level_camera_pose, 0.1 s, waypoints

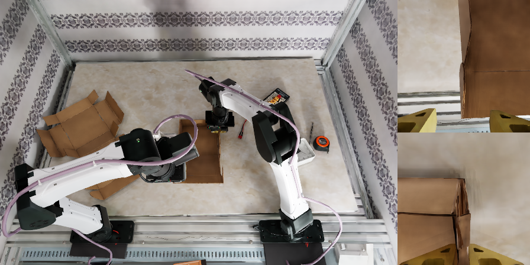R 61 926 544, 0 100 1, 100 0 -1, 5. L -90 748 301, 11 97 24, 99 -11 -1, 35. Camera 966, -1 87 50, 100 2 0
R515732386500600501600500499005 L477687325511597524599489499035

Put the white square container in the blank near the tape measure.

R515734385500600499600500500000 L468683333529591529595470499036
